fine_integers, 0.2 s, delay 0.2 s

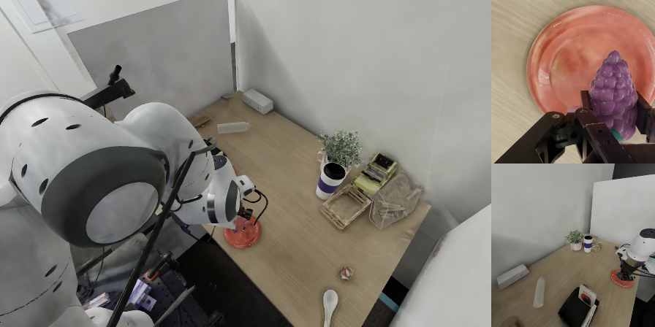R 461 42 46, 7 -15 -99, -47 87 -16, 40. Camera 212 -241 868, 45 43 -78, 70 -72 0
46138,4241,4591,-7537,30039,-2496,4021

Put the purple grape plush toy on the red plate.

45531,4303,3034,-7598,29979,-2539,16
